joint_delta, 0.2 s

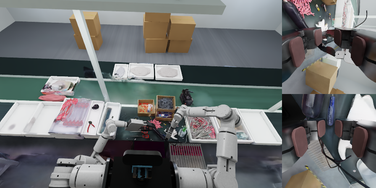R joints 10 72 124 84 -68 40 -10, 422 -276 8, 1 0 -100, 86 -51 1, 31. L joints -97 -100 124 -112 -39 76 -51, 468 -120 138, 13 -88 -45, 6 -45 89, 36. Camera -80 15 1358, 62 0 -78, 3 -100 2

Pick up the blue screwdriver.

R499500500499499500495493 L500500500500500500500501
